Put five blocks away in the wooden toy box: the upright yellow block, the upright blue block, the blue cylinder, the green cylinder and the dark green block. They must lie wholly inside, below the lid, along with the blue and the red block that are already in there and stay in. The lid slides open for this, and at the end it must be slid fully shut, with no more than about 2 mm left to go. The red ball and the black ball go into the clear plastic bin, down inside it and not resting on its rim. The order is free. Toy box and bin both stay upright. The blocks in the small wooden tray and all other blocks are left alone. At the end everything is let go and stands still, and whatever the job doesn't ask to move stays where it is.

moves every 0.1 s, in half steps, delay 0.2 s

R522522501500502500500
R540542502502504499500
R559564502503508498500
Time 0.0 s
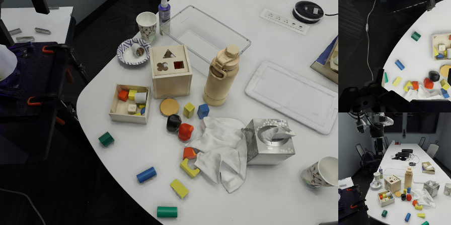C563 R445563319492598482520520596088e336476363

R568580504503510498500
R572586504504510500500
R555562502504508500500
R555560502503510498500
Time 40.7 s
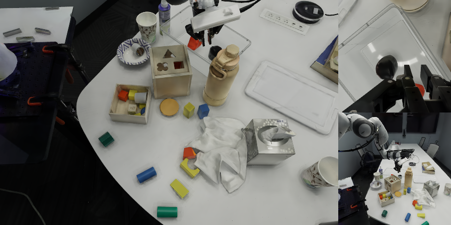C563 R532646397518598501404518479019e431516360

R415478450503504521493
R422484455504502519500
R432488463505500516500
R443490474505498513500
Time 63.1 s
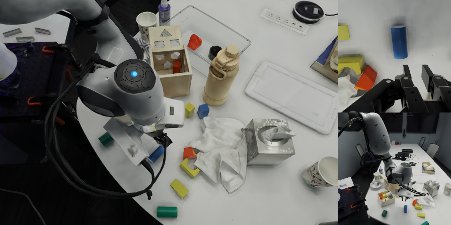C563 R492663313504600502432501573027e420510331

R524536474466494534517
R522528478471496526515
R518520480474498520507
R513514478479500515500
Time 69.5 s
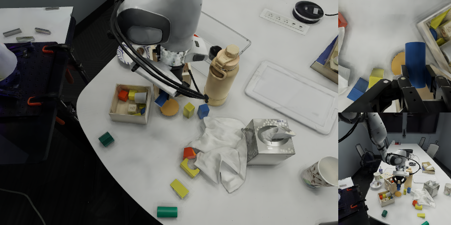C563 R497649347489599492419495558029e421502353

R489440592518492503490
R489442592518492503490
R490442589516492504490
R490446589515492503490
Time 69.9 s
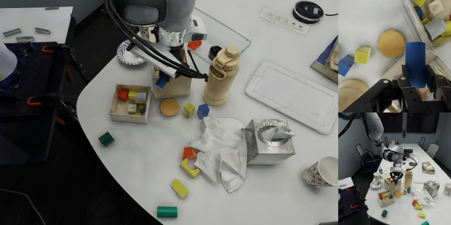C563 R497643360491600499417493555029e417498355

R489450583514492504490
R488456574512492505490
R488462563510494506490
R490468546508494505490
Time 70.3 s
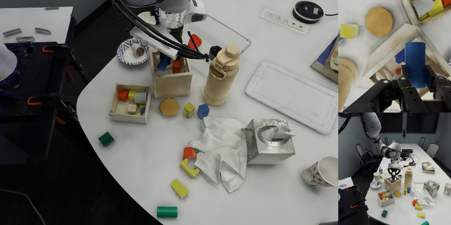C563 R498638373493600505415491552029e415495357

R490476538508496505490
R490482534506496506490
R492484533506496506490
R492486533505496504490
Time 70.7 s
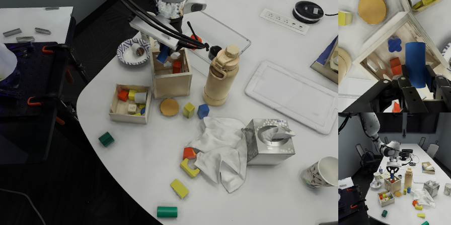C563 R498636379493599508415490551029e414494358

R494488534505496504490
R494488534505496504490
R497490534506498503490
R498490532506498503490
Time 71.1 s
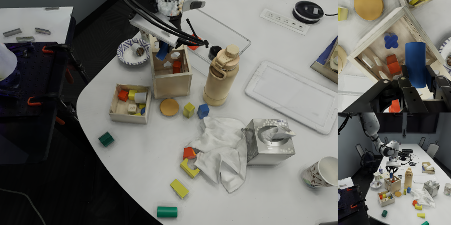C563 R497636382493599509414489550029e414494358

R498490524505498504490
R500490519
R500490516
R500490516
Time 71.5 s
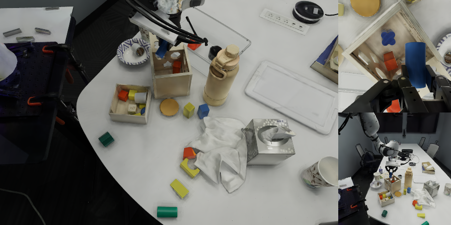C563 R497636384492599510414489550029e414494359

R500490516
R501492513
R501492506
R503492501
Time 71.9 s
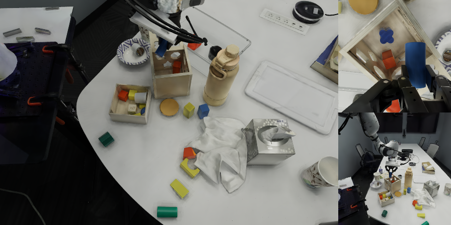C563 R496636386492599511414488549029e414494359

R501496495
R501498495
R500500496
hold
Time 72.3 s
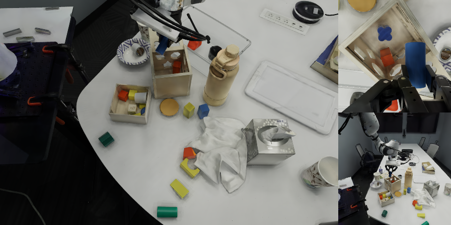C563 R497635387491599512414486549029e414494360

hold
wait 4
R505518504514502504490
R511536510525504506490
R512566509530504508490
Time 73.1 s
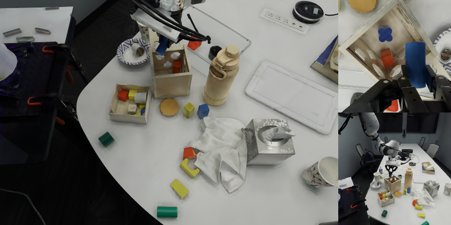C563 R497635387490599512414486549029e415494359

R514592508533504508490
R515608510525502506490
R519616512517502501490
R521608516511502498490
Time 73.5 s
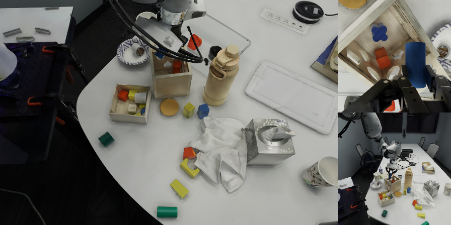C563 R496641387486596523415477548029e418499356

R523596519507502496490
R523582515506502494490
R525570511503502494490
R523556507503502494490
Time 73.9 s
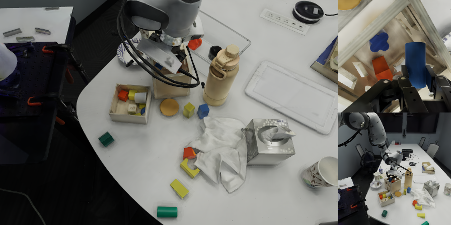C563 R495656387484595527416472547029e426508353

R522550506501500495490
R521544504500500493490
R520540502499500494490
R517540501499500494490
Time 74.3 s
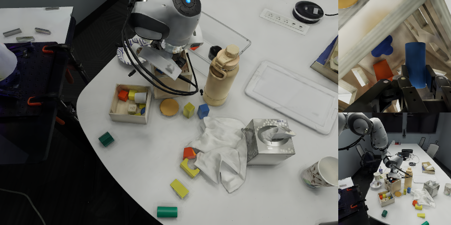C563 R496662388484594529417471547029e429514352

R516538500499500494490
R515534498499500494490
R510528497498498492490
R502522496498498492490
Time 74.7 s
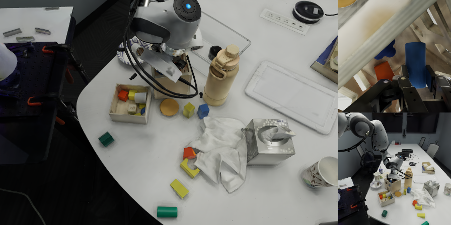C563 R496665389484594530417471547029e431516352

R502518496498498492490
R502516496497500495490
R502516496497500495514
R503516498497500495509
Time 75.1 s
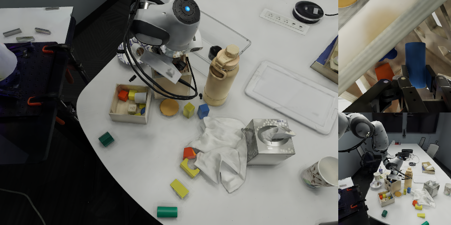C563 R496667389484594530417471547029e431517352

R503516498497500495509
R503516498497500495500
R502514499
R502510499
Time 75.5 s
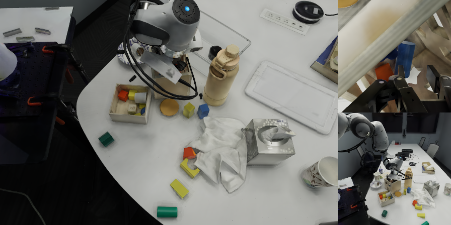C563 R496667388485594529416472547037e431517352

R500506500
hold
hold
R501496502
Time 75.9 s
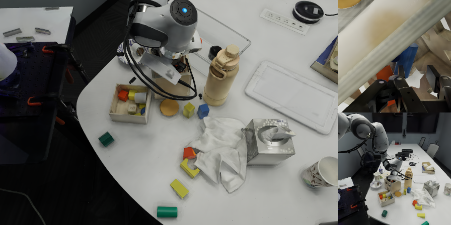C563 R496669388486595528416474547037e432518351

R500496500
R500496500
R500496500
R500496500
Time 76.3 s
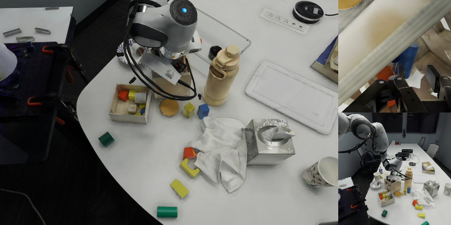C563 R497669388486595528416474548037e432518351

R500496500
R500496500
R500496500
R500496500
R500496500
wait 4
R494482497
R489466493
R495438487
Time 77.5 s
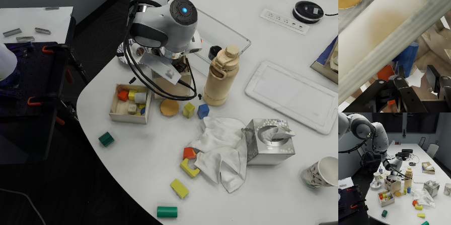C563 R497669388487595529416474548037e431518351

R499416482
R506386471499502503500
R510366462499506503500
R511384445497510502500
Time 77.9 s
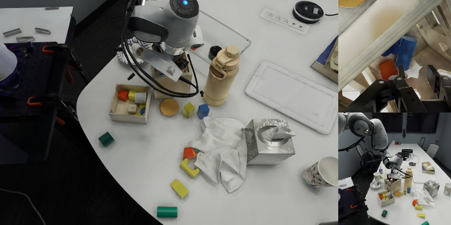C563 R499661386488595529416475548037e428513350

R509410432497514502500
R507436426498518504500
R501464443500514504500
R497484437500516504506
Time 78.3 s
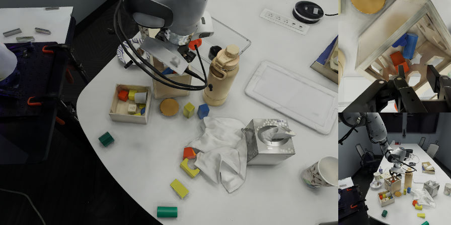C563 R503644377491596526418478552037e422504348

R494494431499518503506
R494498420498522504500
R494498434499518503500
R497500432498520501500
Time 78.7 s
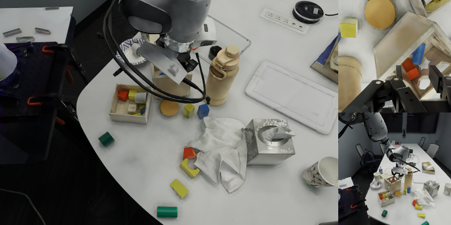C563 R504641366493597525422479559044e419501346

R498504429498522501500
R497506420497524499500
R499506436497520499500
R502510432496522498506
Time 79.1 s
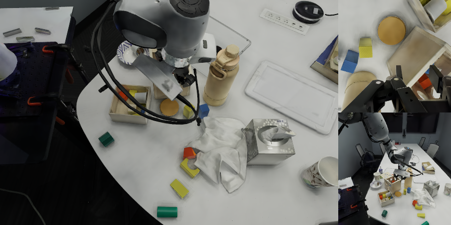C563 R503642354494597524428480566044e418501343

R505514430495524496506
R506518420495526496500
R504518435496522498500
R504524432496522498500
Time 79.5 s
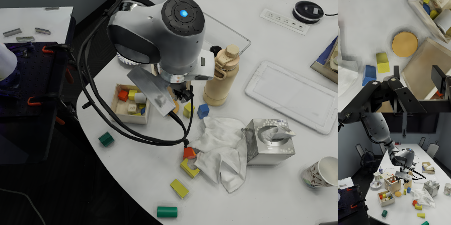C563 R503643342497598521435482574050e417501340

R507530429496524498500
R509536420496528498500
R512534435496522498500
R515536431496524498505
